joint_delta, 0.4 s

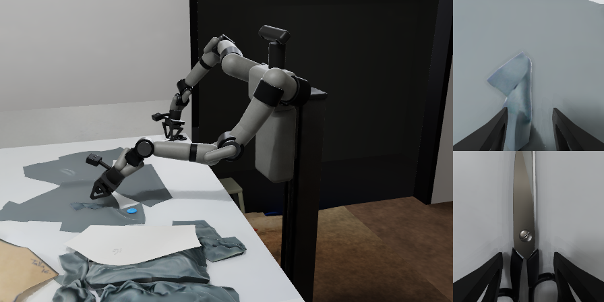R joints -25 102 -60 -82 62 10 -34, 265 -606 15, 26 6 -97, 21 -98 0, 48. L joints -22 -14 -13 -72 -11 50 -17, 695 -34 43, 62 -36 -69, -50 -87 1, 44. Torso joints 695. Base. Camera 895 1674 806, -35 -87 -34, -93 37 0

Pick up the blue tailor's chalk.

R501502500495501499500500 L503562464376531596469501 B500500500
